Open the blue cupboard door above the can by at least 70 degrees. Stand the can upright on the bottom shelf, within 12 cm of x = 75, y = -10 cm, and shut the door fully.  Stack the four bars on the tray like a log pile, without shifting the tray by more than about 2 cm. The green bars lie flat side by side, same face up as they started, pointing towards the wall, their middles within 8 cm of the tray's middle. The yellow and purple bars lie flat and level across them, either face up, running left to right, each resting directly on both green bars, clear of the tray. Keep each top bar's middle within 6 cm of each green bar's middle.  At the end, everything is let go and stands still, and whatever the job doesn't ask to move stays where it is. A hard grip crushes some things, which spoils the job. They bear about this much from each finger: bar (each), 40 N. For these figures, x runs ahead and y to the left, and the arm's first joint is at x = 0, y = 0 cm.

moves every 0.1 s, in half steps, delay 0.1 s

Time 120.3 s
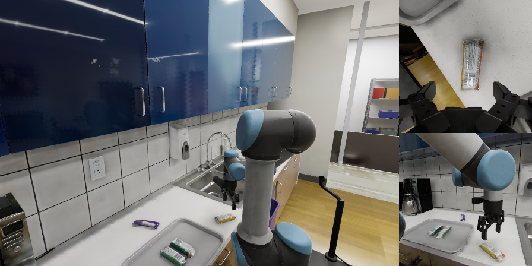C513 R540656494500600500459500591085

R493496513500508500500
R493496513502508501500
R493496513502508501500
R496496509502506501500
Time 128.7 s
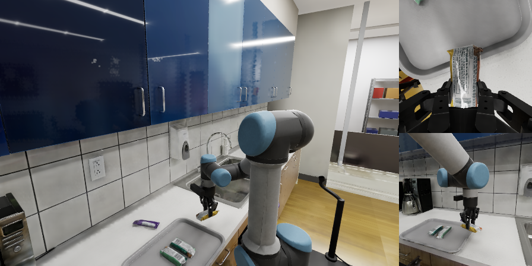C513 R508658476500600500442500581031

R374518336500460500490
R381518316500458500490
R398518313500460500490
R412518318500462500490
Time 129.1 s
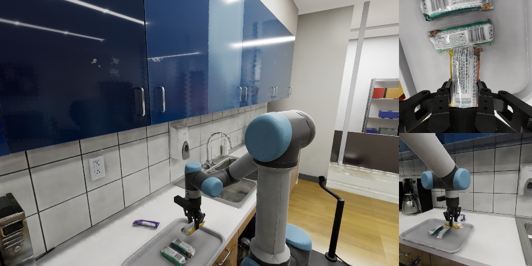C513 R491660455500600500428500569031

R434514349500468500490
R458510394500478500490
R475506435502488501490
R487504466502494501490
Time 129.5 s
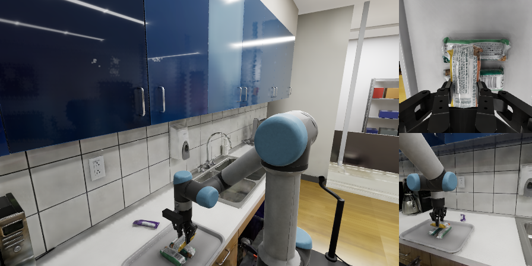C513 R482662436500600500419500559031

R494502484
R496502492
R498502496
hold
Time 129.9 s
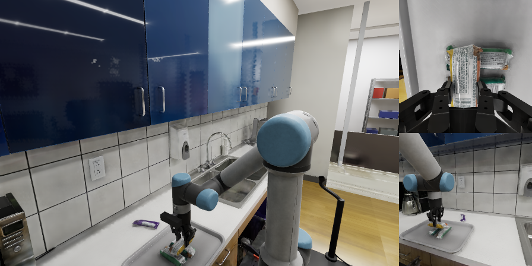C513 R481662433500600500418500557031

hold
hold
hold
hold
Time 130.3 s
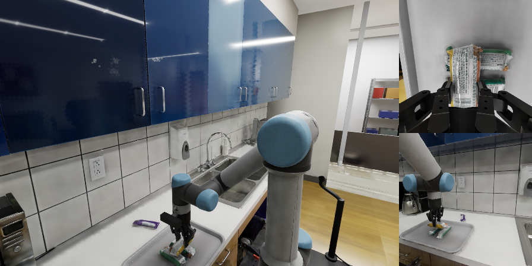C513 R481662433500600500418500557031

R500512503
R500524503
R500534503
R502532501
R502528501
R502524501
